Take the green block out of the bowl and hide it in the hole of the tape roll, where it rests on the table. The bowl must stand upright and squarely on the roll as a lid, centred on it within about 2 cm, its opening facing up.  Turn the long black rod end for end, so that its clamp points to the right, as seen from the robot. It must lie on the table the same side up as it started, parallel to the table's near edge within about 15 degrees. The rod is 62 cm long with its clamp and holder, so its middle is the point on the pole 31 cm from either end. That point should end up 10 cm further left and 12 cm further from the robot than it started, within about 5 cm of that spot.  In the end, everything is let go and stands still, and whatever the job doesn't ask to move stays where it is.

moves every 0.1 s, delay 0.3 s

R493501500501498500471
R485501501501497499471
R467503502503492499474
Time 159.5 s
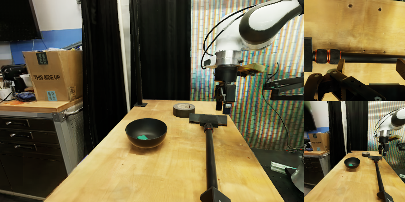C517 R567558380491597479486478403081e674455343

R450503503504489499483
R432506504505485498492
R419508505506482497500
R411510507506480496500
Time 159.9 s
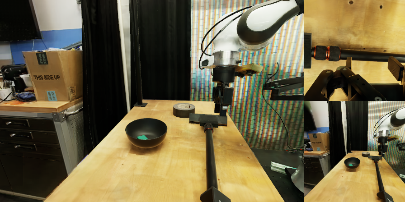C517 R563558380491598481489480403055e670454344

R407512508507479496500
R405513509507479497500
R405513509507479497500
R405513509507479498500
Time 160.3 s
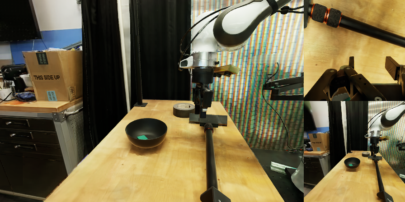C517 R544559381495599486506486401051e650448350

R405512509507480499500
R413511508506481499500
R421509506505483499500
R439507505503486499500
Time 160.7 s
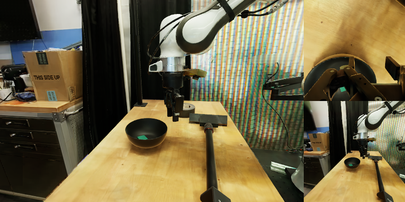C517 R518562382499600493526494404051e623449352

R453504503502489499500
R472501502501493499500
R485499500500496498500
R493497499499497498500
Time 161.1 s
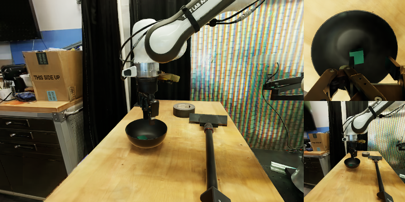C517 R495565385499600500542501409051e603455352

R497497498
R498497498
R499498498
R499499498
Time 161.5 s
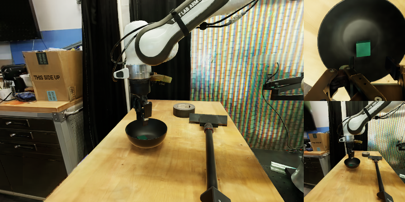C517 R492566385499600501544501410051e599457352

hold
hold
hold
hold
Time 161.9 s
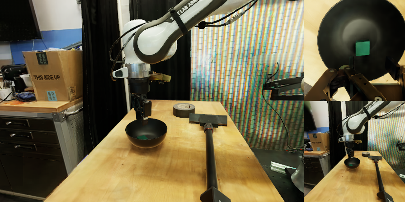C517 R491565385500600500545500411051e598457352

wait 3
R500505501
R500511502500498500500
R500524503500496500500
R499536504500495501500
R498544505501496502500
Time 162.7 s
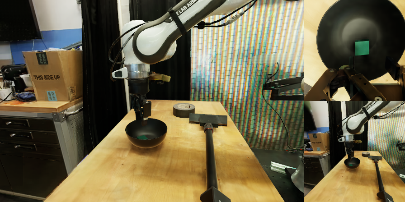C517 R491565385501600500546499411051e597458352

R498548505501498502500
R500541504
R500532503
R500521502
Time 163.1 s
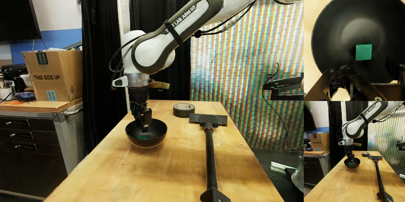C517 R491576385502600500550499413051e593460352

R500513501500500503500
R500507501500500503500
R500505500500500503500
R500503500500500503500
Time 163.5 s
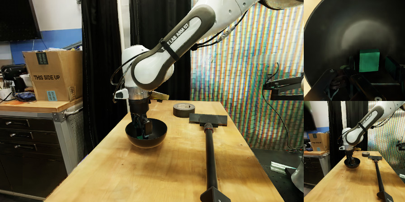C517 R491584385503600500550499413051e589463352

R500503500500500503500
R501503500500500503500
R501503500
R502503500500500502460
R502501500500500502460
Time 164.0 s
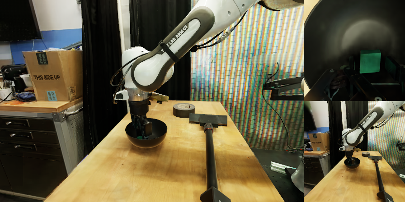C517 R491585385502600500550499413051e589463352

R502498500500500501460
R502497499500500501461
R502496499500500500466
R502497499500500500466
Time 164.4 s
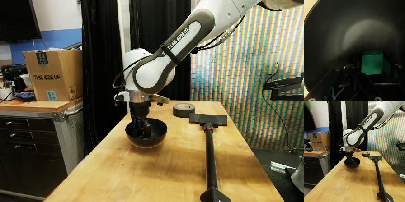C517 R491587386501600500550500413036e589463352

R502497499500500500466
R501498500
hold
hold
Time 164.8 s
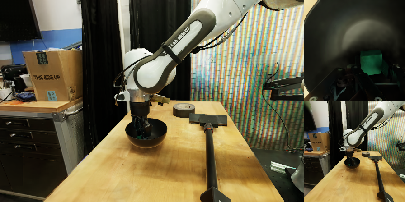C517 R491586386500600500550500413033e590463353

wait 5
R500492500
R500483500
R501463502
R504445503
R516438520
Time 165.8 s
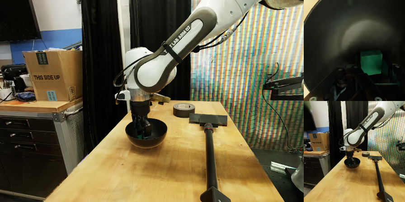C517 R491585385499600500550500413033e591462352

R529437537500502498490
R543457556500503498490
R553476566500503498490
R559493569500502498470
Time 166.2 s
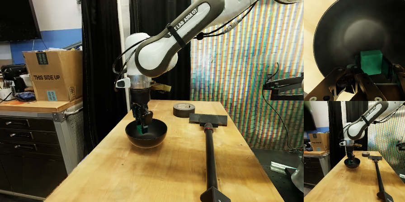C517 R493569389499600500550500413033e598458353

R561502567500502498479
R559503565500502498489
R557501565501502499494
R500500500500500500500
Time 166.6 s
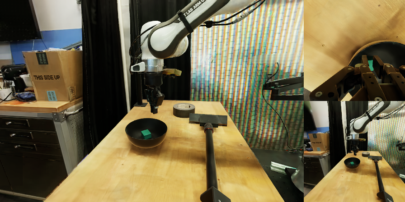C517 R507563408499600499547500412008e606454357

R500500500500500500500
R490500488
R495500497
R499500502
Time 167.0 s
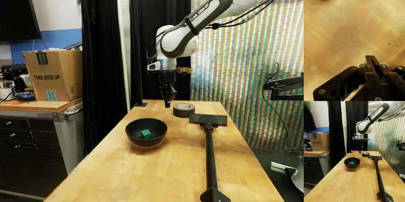C517 R519564421500600498546498411000e610453360

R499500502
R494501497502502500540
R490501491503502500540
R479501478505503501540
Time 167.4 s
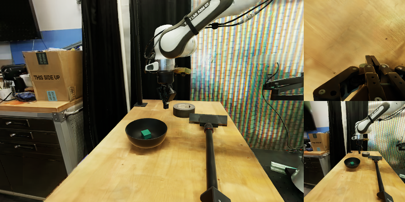C517 R519564420500600498547498412000e610453359

R469502466508503501536
R459503453511502502527
R453503445513502502519
R455503446512502502510
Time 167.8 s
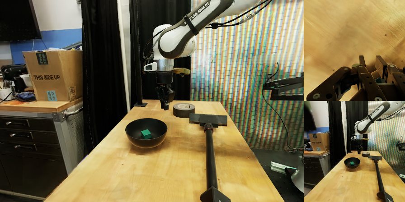C517 R516564417500600500546500411024e609453358

R458504452511502502500
R466504467509503502500
R472505480508503502500
R480504494506503501500
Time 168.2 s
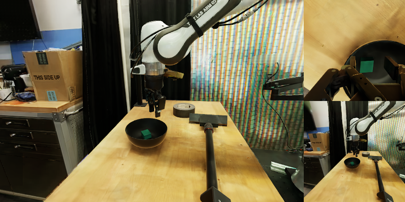C517 R502564397498599511545511412048e607453354

R485503502504502500500
R488502505503502500500
R489502506503501500500
R490502506503501500500
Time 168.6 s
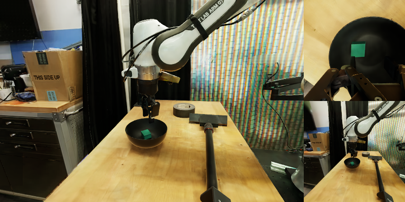C517 R498565391497599515544515412048e606454351

R490502505503501500500
R491502504
R493502503
R496501501
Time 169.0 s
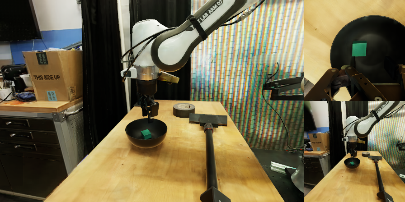C517 R497565392497599517544517412048e605454351

hold
hold
hold
R502499500
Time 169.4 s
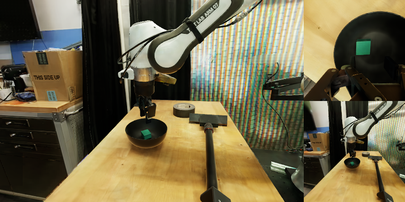C517 R495566392497598518543518412048e603455351

R502499500
R502499499
R502499499
R502499499
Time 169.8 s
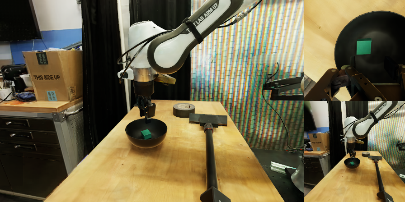C517 R494565393497598518543518412048e602455351

R502499499
R502499499
R502505500499500501500
R503510502498499501500
R503523505497498501500
R504535507495498502500
R502544508495498501500
R500548509496498501500
R498541507497498500500
R497534504498498500500
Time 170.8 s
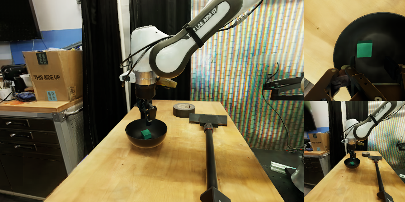C517 R495570394495598517543518412048e601456352

R496524502
R497517501497499501500
R497511500497499501500
R498508500497499501500
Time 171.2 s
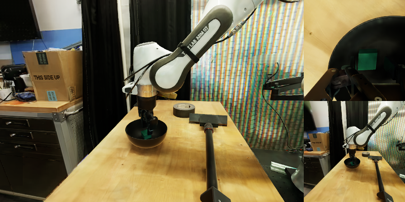C517 R496581396496598517544517412048e596458352

R498506500497499501500
R499506500497499500500
R499506500497499500500
R499506500497498500500
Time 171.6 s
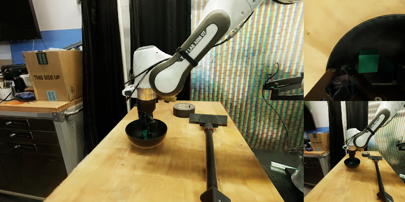C517 R495583396495598517544517412048e595459353

R499506500498499500460
R498504500499499500460
R498502500499500500460
R498500499500500500464
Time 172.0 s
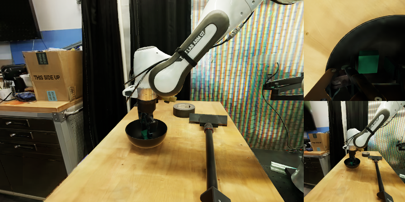C517 R495584396495599515544515412045e595459353

R498500500500500500466
R498500500500500500466
R499500500500500500466
hold
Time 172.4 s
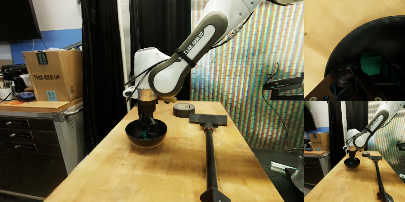C517 R495585396495599514545515412033e594460353

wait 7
R500491500
R500482500
R502461502
R506442503
R524435520498500498490
R541434537497500498490
R559454554496501497490
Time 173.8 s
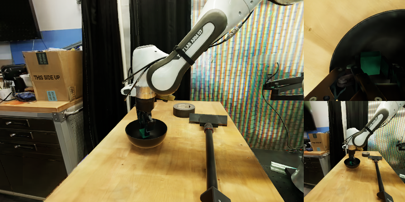C517 R493581396494599514545515412033e595459354

R568473562495501497490
R573489561494501497490
R573497558493501497490
R571499555493501497490
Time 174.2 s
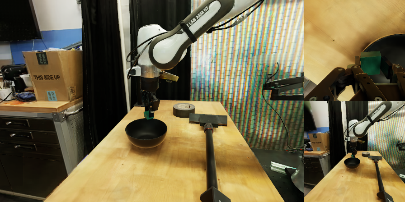C517 R501565409495599512544513411033e604455356

R569497554493500497490
R567498553493500498490
R566499553493500498490
R559504550494500499490
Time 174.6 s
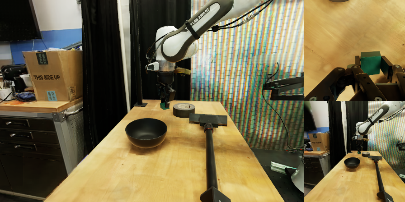C517 R521564432498600507543507410033e610453361

R553510547495500499490
R538512536497500498490
R527512526
R512507513
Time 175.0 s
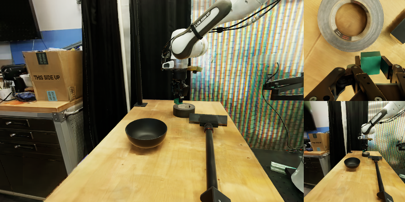C517 R540565450499600502542502409033e612453365

R504503505
hold
R500497499
R500496499
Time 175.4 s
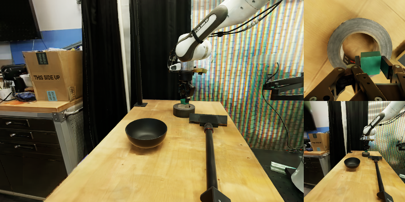C517 R549570459500600500542500409033e611455369

R501496498
R501497498
R502498497
R502498497
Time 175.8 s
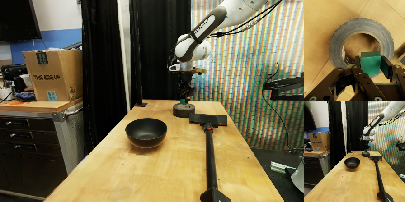C517 R549570459500600500543500410033e610455369

R501498498
R500498498
R500499498
hold
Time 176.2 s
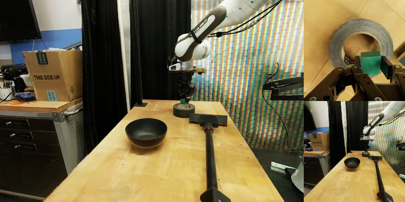C517 R549569459501600500542500409033e610455369

hold
hold
hold
R500503504
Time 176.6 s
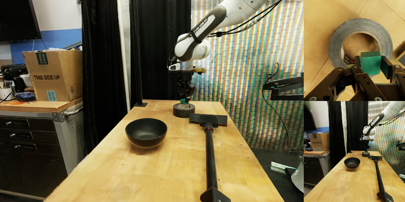C517 R549569459501600500543499409033e610455369

R500507509
R500517510
R500527511
R499536511
R498541512
R498539511
R498534509
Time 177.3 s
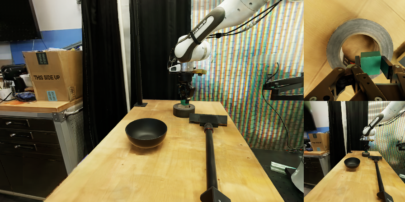C517 R550572459500600498542498409033e609456370

R498526508
R498520507
R499514506
R499511506
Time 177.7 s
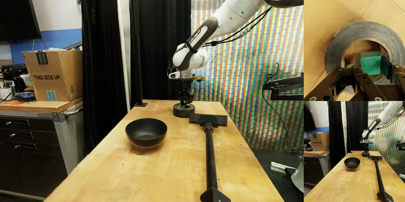C517 R549581460502600498542497409033e604459372

R499509505
R499509505
R499508505
R499508505
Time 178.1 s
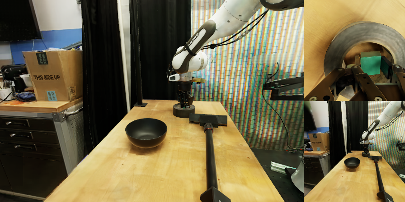C517 R549583460502600498542498409033e603460373

R500508504
R500506502
R500503501
hold
hold
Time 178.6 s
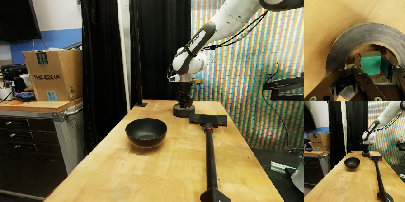C517 R549585462501600499542499409033e602460374

hold
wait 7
R500498499500500500514
R500498499500500500506
R500498499500500500506
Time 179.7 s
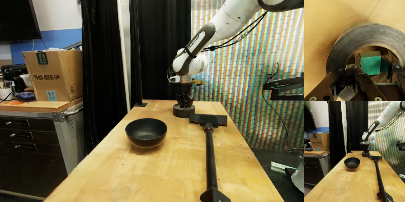C517 R549586462501600500542499409033e602461374

R500498499
R500498499
hold
R500491499
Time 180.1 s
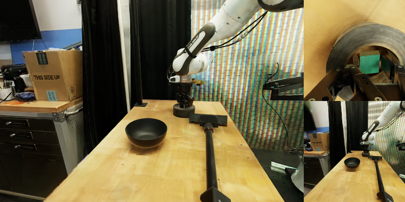C517 R549586462500600500542500409039e602461374

R501483499
R501467499
R502453498
R498444487
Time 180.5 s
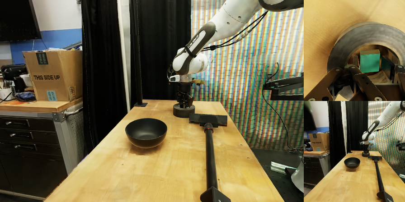C517 R549585462500600500542500409039e603460374

R494441476501501499500
R484457453
R477475434503502499500
R474493419504502499500
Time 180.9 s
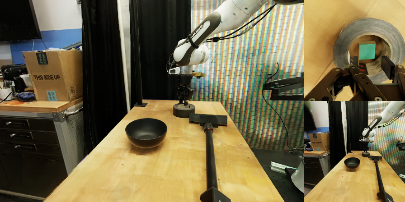C517 R547570460498600500544501410039e609456370

R473504413504502499500
R472507414505502500500
R472506417506502501500
R472505420507502502500
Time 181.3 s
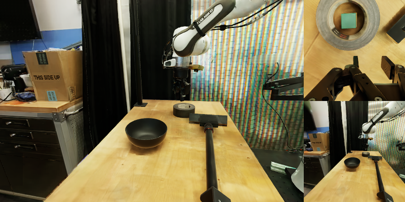C517 R538563443497600502544503410039e616452363

R472504421507502502500
R472503422506503502500
R471503423506503502500
R470504424506503503500
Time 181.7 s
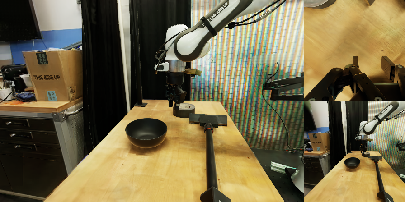C517 R525565413496600506545508411039e620449356

R468504425507503503500
R470505431506502502500
R472505437506502502500
R477506455505503501500
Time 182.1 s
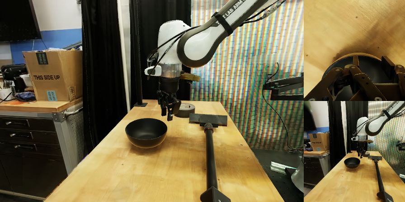C517 R516565391494599510544512411039e621449352

R480506469505503501500
R484506487504503500500
R487506499503503500500
R490506504503503500500
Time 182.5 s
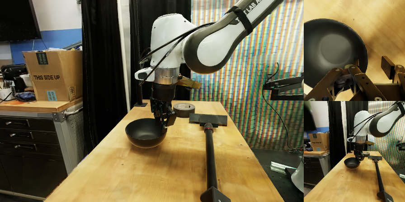C517 R509565370492599514544516412039e620449349

R491506506502502500500
R492505506502502500500
R492505506502502500500
R493505505
